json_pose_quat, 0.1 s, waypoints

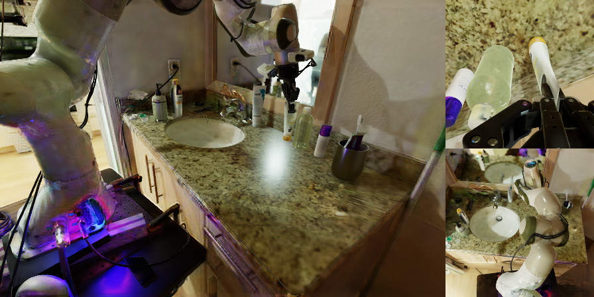R 728 -189 145, 18 -16 -97, 66 75 0, 7. Camera -90 -573 384, 66 60 -45, 68 -73 2
{"arm": {"position": [0.728, -0.189, 0.145], "rotation": [0.113, 0.352, 0.928, -0.041], "gripper": 0.007}}

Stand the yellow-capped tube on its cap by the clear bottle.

{"arm": {"position": [0.727, -0.189, 0.143], "rotation": [0.115, 0.352, 0.928, -0.044], "gripper": 0.000}}
